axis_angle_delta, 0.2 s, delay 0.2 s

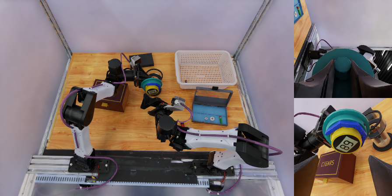R 254 -10 257, 100 9 1, 7 -75 -66, 84. L 358 -2 243, 4 -100 0, 1 0 100, 24. Camera -167 0 976, 50 3 -86, 2 -100 -2

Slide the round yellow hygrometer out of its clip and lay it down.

right position: 1.3 0.2 -0.6; rotation: -1.00 -0.06 0.02 23.1; gripper: 8.5
left gripper: 0.0
